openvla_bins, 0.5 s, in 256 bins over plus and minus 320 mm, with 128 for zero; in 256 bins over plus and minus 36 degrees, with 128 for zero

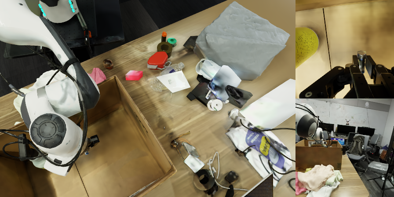R -235 187 702, -10 36 93, 90 -36 24, 15. Camera 797, 0 -45 -89

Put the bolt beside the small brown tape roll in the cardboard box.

128 133 138 128 128 128 0
